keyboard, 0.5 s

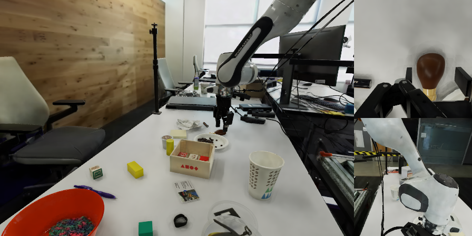R 220 353 859, 1 100 -1, 33 -1 -95, 62. Camera 384, 0 33 94, 100 -1 0

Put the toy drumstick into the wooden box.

> f12
